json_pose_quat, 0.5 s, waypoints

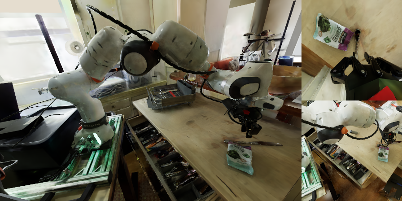R 754 -158 62, 8 -3 -100, 30 95 -1, 38. Camera 277 -549 500, 6 90 -43, 99 -11 -11
{"arm": {"position": [0.754, -0.158, 0.062], "rotation": [0.043, 0.150, 0.988, -0.010], "gripper": 0.038}}

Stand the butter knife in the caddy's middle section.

{"arm": {"position": [0.775, -0.165, 0.028], "rotation": [0.043, 0.142, 0.989, -0.007]}}
